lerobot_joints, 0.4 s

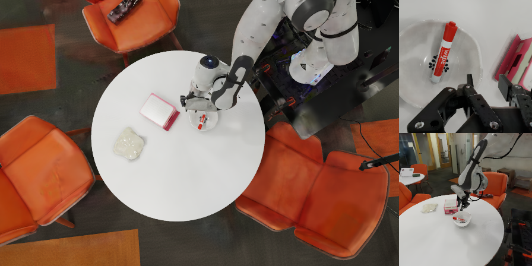R joints -32 32 20 -130 25 178 80, 581 -132 106, 34 11 -93, 80 -56 23, 42. Camera 726 174 1297, -10 -15 -98, -84 54 0
{"j1.pos": -32.2, "j2.pos": 32.4, "j3.pos": 19.5, "j4.pos": -129.8, "j5.pos": 25.5, "j6.pos": 178.3, "j7.pos": 79.7, "grip.pos": 48}

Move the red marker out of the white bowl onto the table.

{"j1.pos": -24.9, "j2.pos": 27.9, "j3.pos": 13.9, "j4.pos": -132.0, "j5.pos": 28.4, "j6.pos": 170.5, "j7.pos": 92.2, "grip.pos": 48}
